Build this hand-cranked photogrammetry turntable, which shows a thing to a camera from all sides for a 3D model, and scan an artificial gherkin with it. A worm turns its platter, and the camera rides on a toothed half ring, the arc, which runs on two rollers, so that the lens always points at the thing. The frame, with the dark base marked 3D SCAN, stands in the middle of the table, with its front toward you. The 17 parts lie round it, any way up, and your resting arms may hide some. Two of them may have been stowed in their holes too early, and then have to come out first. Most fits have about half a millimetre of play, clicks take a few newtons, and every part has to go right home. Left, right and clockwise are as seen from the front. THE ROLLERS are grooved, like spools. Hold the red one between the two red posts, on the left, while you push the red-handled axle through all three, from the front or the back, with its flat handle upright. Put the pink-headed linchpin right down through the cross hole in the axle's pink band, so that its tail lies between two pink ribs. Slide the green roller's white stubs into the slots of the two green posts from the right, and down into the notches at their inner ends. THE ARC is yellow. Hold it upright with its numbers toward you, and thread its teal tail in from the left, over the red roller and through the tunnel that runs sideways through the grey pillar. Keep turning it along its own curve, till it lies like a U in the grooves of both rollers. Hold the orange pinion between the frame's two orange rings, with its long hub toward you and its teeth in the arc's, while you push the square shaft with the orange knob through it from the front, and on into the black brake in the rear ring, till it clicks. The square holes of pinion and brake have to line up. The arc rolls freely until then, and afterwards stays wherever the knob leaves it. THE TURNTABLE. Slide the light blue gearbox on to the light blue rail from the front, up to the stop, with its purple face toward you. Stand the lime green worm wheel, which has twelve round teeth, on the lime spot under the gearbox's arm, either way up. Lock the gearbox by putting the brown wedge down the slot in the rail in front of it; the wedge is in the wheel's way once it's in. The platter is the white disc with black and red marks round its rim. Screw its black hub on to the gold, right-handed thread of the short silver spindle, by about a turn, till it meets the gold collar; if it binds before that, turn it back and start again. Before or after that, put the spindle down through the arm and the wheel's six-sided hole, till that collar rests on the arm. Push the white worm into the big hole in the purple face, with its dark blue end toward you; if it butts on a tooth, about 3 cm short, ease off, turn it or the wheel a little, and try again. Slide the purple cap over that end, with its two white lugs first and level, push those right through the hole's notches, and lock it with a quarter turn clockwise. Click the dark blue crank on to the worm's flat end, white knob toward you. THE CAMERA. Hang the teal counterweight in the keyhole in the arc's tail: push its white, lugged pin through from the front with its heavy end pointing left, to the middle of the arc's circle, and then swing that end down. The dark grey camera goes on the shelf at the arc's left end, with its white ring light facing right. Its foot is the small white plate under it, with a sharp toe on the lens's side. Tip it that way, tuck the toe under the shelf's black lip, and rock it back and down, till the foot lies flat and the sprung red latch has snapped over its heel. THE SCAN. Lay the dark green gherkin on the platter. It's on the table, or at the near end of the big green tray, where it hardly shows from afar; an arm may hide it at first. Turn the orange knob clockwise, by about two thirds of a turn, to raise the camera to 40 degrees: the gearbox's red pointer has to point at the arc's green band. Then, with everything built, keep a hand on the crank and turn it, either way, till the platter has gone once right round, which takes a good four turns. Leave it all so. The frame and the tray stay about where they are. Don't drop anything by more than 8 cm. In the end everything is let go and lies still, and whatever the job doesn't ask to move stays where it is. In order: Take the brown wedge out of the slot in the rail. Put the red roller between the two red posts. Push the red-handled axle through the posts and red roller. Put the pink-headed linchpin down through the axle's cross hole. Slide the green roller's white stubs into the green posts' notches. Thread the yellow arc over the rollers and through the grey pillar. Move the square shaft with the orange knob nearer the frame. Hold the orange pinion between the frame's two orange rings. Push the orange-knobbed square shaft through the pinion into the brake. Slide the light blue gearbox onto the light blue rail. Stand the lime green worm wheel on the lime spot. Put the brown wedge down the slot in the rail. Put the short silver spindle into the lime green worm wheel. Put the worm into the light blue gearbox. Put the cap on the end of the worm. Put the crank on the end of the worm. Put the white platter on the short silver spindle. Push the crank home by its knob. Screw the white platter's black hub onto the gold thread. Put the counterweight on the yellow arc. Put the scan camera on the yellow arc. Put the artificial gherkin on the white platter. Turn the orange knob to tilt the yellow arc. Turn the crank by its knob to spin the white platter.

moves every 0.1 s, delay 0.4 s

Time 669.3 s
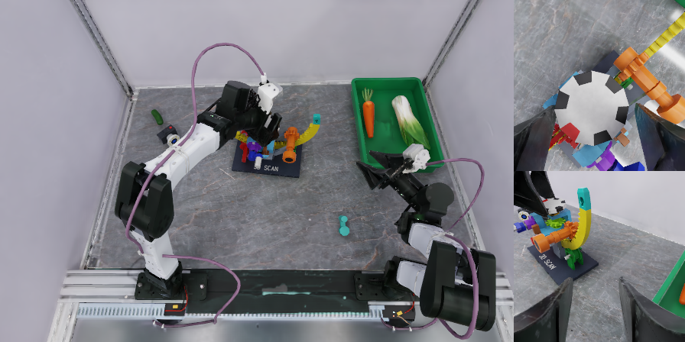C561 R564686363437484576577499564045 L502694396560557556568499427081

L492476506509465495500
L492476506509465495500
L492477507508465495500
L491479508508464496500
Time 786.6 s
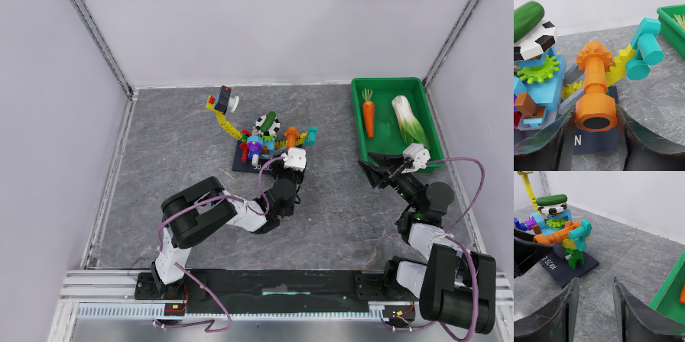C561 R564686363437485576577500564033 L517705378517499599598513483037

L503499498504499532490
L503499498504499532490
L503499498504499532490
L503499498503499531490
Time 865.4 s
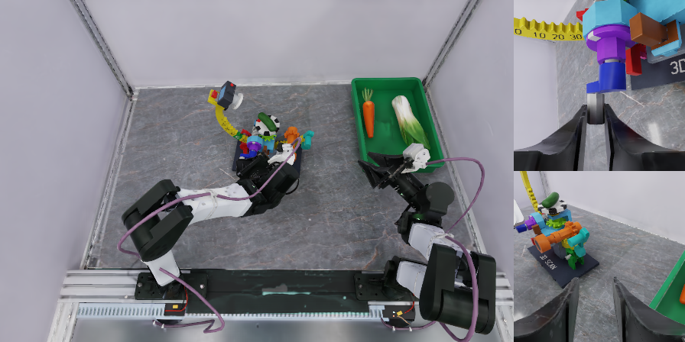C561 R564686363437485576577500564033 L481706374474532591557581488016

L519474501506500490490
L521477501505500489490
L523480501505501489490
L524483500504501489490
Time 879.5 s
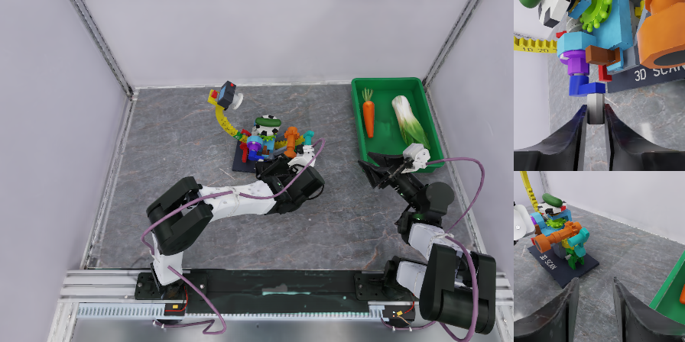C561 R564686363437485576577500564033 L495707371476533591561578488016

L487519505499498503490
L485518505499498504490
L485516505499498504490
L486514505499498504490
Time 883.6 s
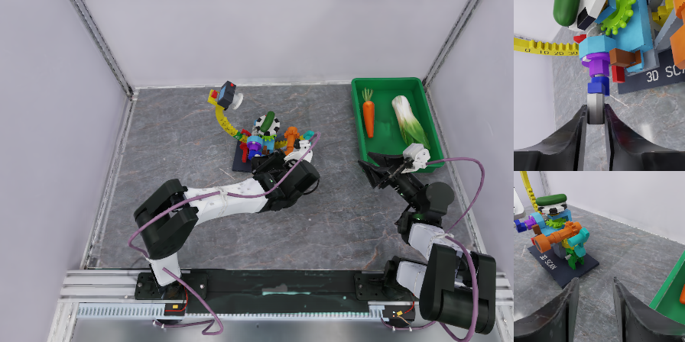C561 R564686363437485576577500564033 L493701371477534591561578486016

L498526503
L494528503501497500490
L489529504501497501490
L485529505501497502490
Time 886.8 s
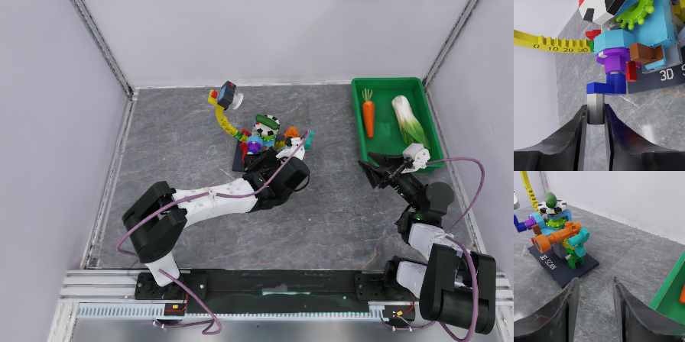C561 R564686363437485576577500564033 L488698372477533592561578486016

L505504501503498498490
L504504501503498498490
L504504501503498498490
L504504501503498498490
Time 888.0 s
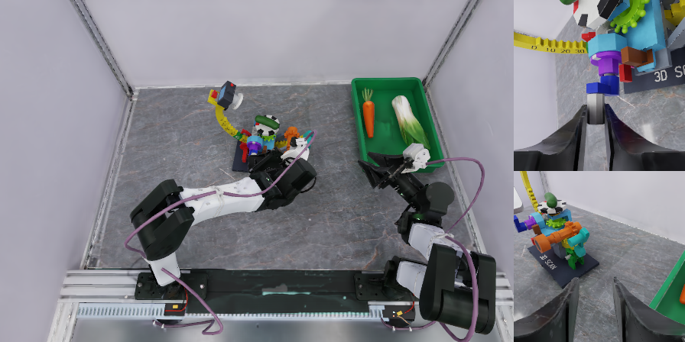C561 R564686363437485576577500563033 L490699372476533591561578488019

L494506497497500505500
L493506497497500505500
L493506497497500505500
L494506497497500505500
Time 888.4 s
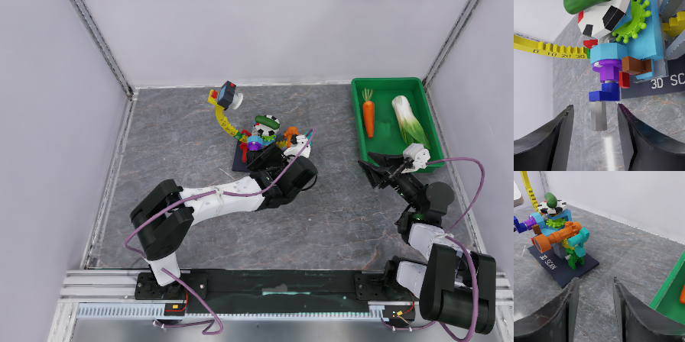C561 R564686363437485576577500563033 L492697373477532592564576490044

L494506497497500505500
L495505497498500504500
L496505498498500503500
L497504498
L498504499
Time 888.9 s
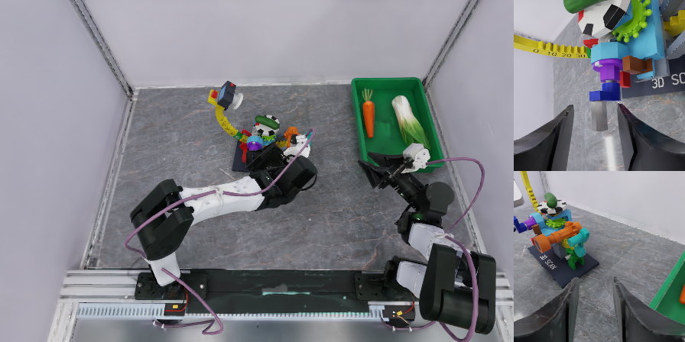C561 R564686363437485576577500563033 L491698373477532592563577489044

L499503499
L499503499
L500502499
hold
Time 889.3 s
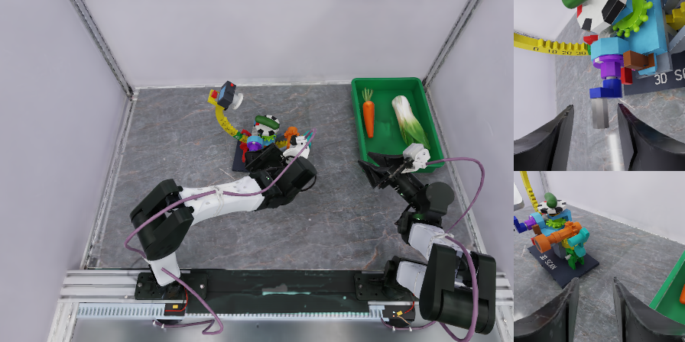C561 R564686363437485576577500563033 L490698373476533591562578488044

hold
hold
L504496489
L507492478
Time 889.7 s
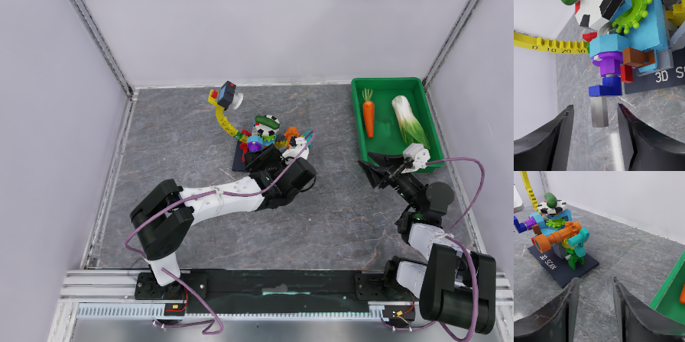C561 R564686363437485576577500563033 L490699372476533591561578488044

L510488468
L513481462
L518472479505498491500
L520467497507496484500
L524463512509495478500
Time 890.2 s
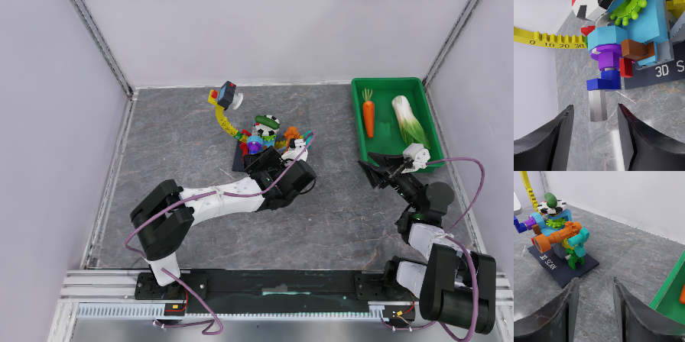C561 R564686363437485576577500563033 L490699368475535590560579486044

L527463518510496475500
L528464520509496474500
L530465522509497473500
L531463523508498471500
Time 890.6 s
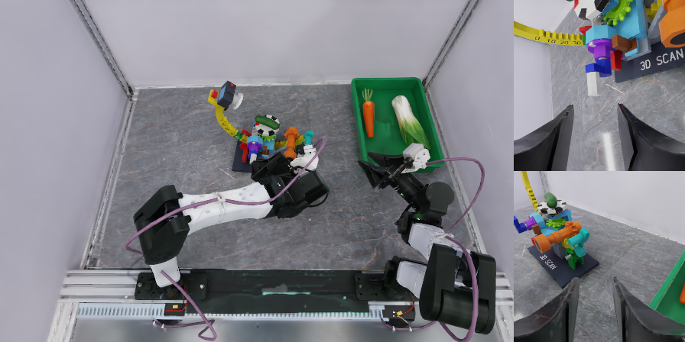C561 R564686363437485576577500563033 L497691363480534592569571489044

L531463524508500470500
L529462525508501469500
L528461526508502469500
L527458526508502468500
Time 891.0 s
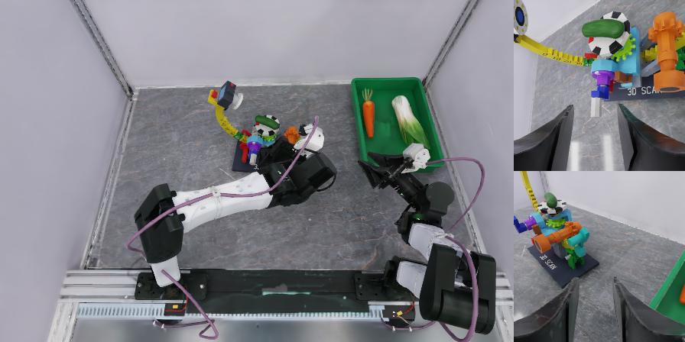C561 R564686363437485576577500563033 L504680369483530594584555497044

L525454527508503468500
L523452528509504467500
L520452529509505468500
L516451530510506468500
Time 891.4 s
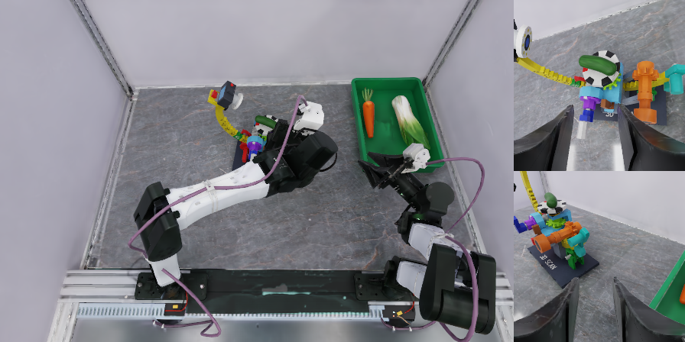C561 R564686363437485576577500563033 L509671376490528596595532501044

L513446530512507468500
L508442530513509468500
L504436530515510468500
L497428529518511468500
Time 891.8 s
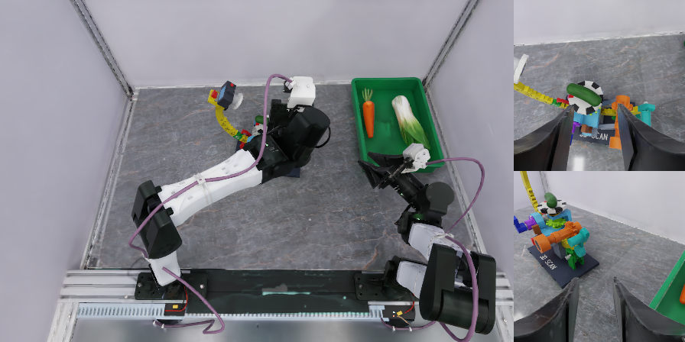C561 R564686363437485576577500563033 L511659384496523597600507502044

L491419527520512467500
L494428515518511474500
L488428513520513475500
L484429512522515477500
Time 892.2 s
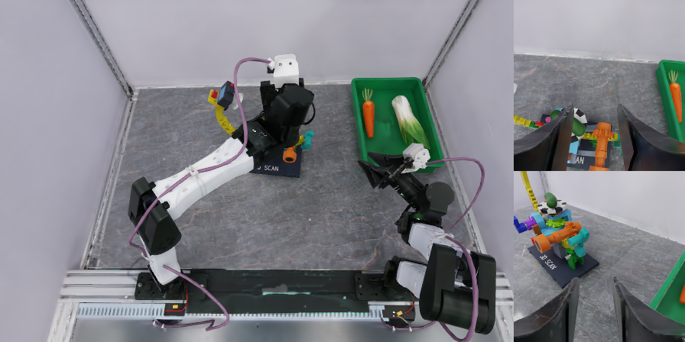C561 R564686363437485576577500563033 L510652395504517599599485499044

L475435513523516480500
L468440512523515483500
L472444506523516486500
L474450498524518489500
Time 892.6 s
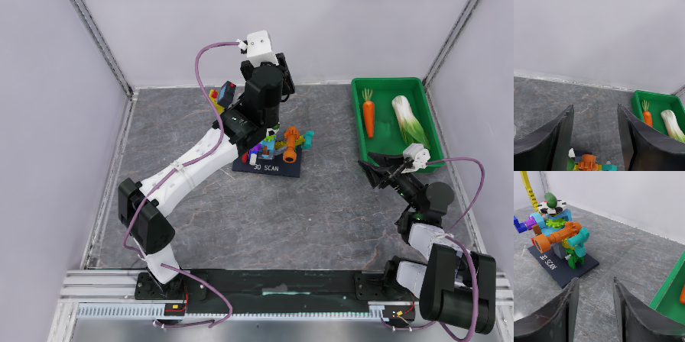C561 R564686363437485576577500563033 L504639403511503599593466490044

L472457494524518493500
L468462490524518495500
L481461488521515496500
L483466482521515499500
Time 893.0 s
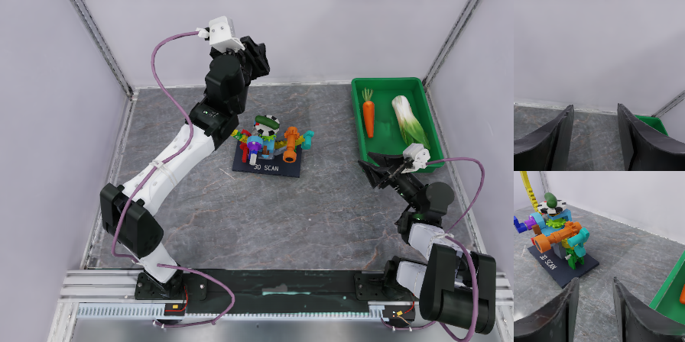C561 R564686363437485576577500563033 L490631410517488598588457480044

L483474477520516501500
L474484475520516504500
L477479480518512503500
L484481476518513504500
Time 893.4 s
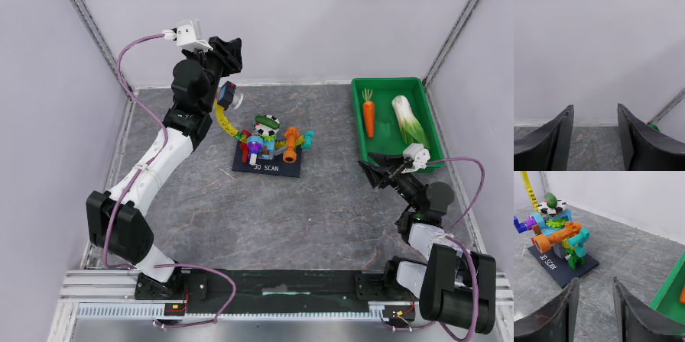C561 R564686363437485576577500563033 L478629412524477594585458468044

L489486472517514506500
L483498468516514508500
L484492474515510506500
L488493472514510507500
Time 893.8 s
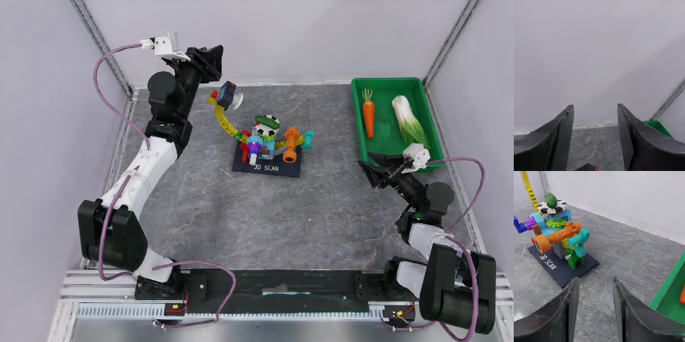C561 R564686363437485576577500563033 L467632410530471591584463460044

L493496470514511508500
L487505467513511509500
L490499473512509508500
L493500472512509508500
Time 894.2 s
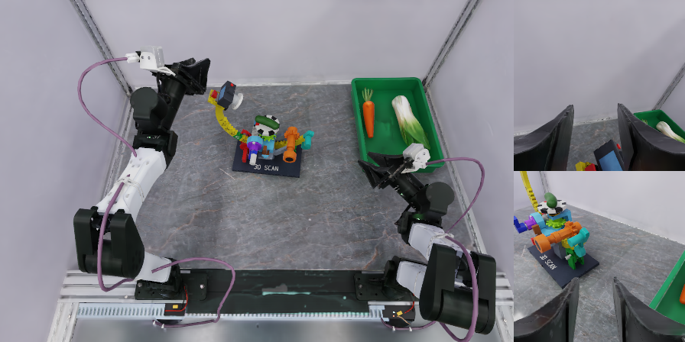C561 R564686363437485576577500563033 L460638406538469587583469453044

L495503469511510509500
L491512466510509510500
L494505472510508509500
L497506472510508509500
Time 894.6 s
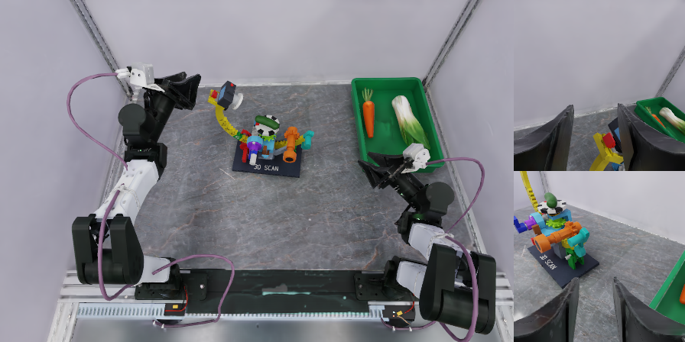C561 R564686363437485576577500563033 L453645401543470585582475449044

L498508471509509510500
L494517467508508511500
L497509473509507510500
L499510472509507510500
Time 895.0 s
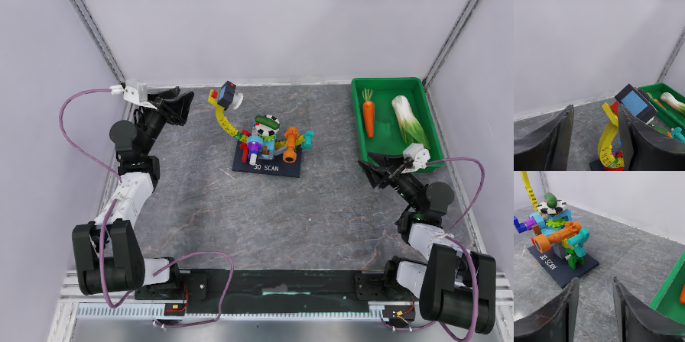C561 R564686363437485576577500563033 L448653395548472583581479445044

L500512471509507511500
L496520467507507512500
L499512474508506511500
L501513474508507511500
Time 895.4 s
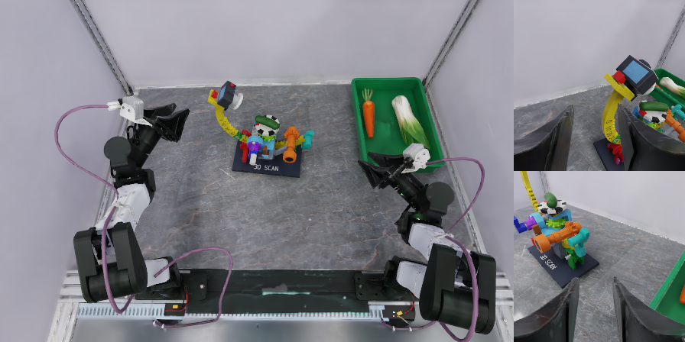C561 R564686363437485576577500563033 L445662388553475581580482443044

L502516473507507512500
L499522470506506512500
L500515474507505511500
L503511477508505511500
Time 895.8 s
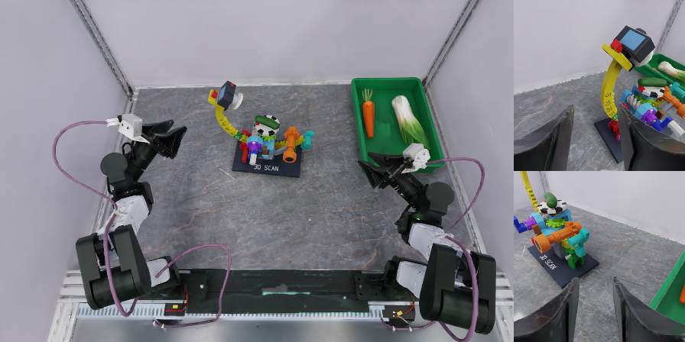C561 R564686363437485576577500563033 L442670381556478580579485440044

L504509481508505510500
L503509482507505510500
L502508485507504509500
L503506487507504509500
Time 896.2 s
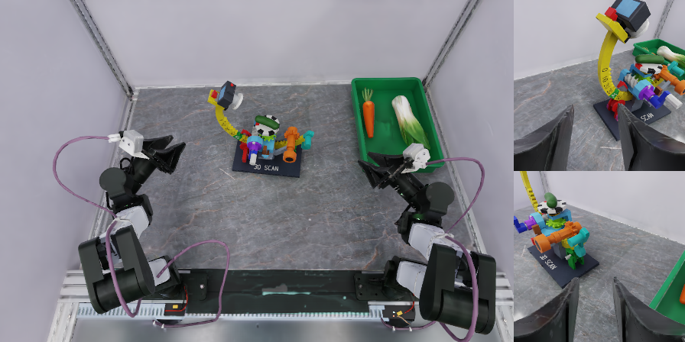C561 R564686363437485576577500563033 L440679374559483579578488439044

L503504489506504508500
L503504491505503507500
L502504492505503507500
L502505491505503507500
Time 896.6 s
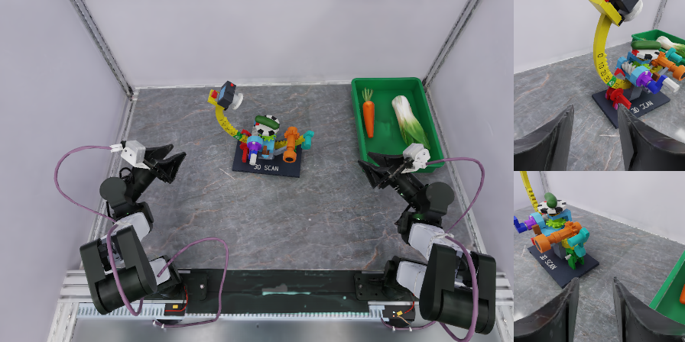C561 R564686363437485576577500563033 L439683370561484578578491438044

L502504491505503507500
L502502493505502506500
L503500495505503505500
L503498497505502505500
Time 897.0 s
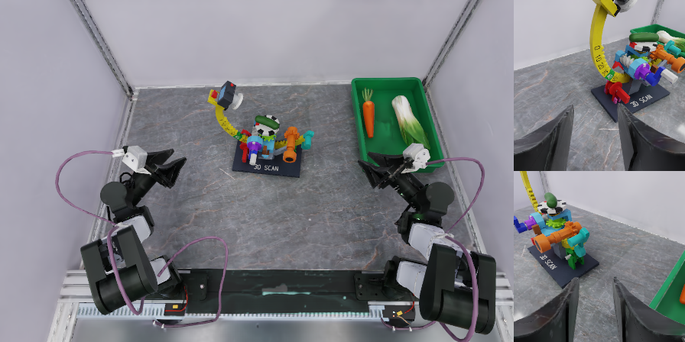C561 R564686363437485576577500563033 L439686368562485577577493437044

L502497498505502505500
L502498498504502504500
L502498498504502504500
L502499498503502504500
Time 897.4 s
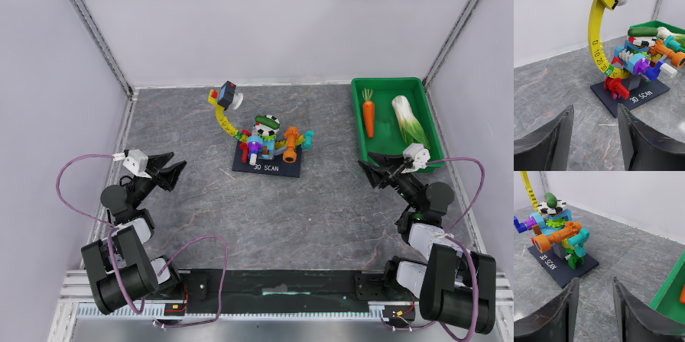C561 R564686363437485576577500563033 L439687367562486577577494437044

L501500499502501503500
hold
hold
hold
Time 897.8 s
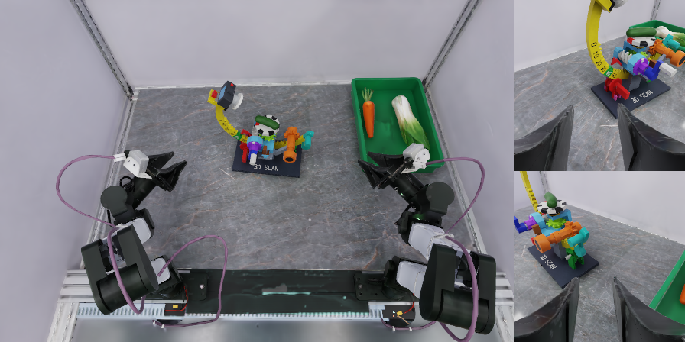C561 R564686363437485576577500563033 L440686366564485576576498436044

hold
hold
hold
hold
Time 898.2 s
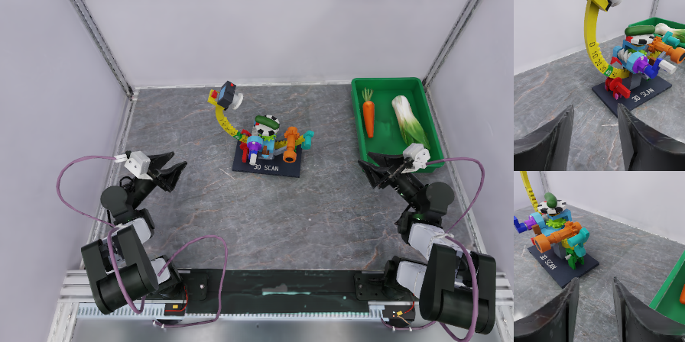C561 R564686363437485576577500563033 L440686366564485575576500435044

hold
hold
hold
hold
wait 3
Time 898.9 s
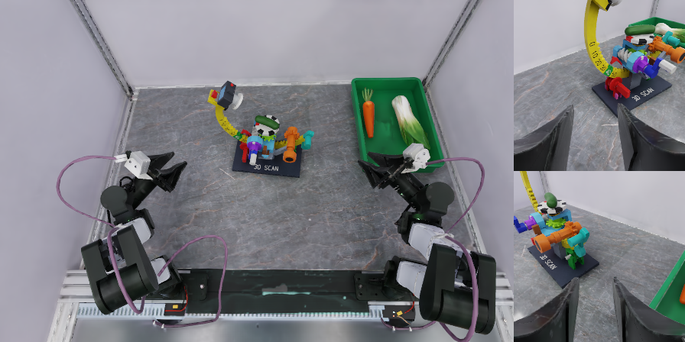C561 R564686363437485576577500563033 L440686366564486575576500435044

done
